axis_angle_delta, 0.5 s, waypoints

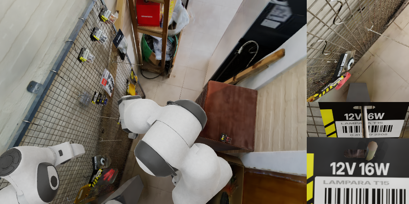R 412 -72 227, 29 40 -87, 79 -61 -1, 41. L 321 233 501, -2 0 -100, 1 -100 0, 78. Camera 169 -118 1219, 29 -13 -95, -44 -90 -2

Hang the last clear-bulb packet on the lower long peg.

right position: 1.3 0.9 -1.6; rotation: 0.77 -0.63 0.04 20.8; gripper: 3.7
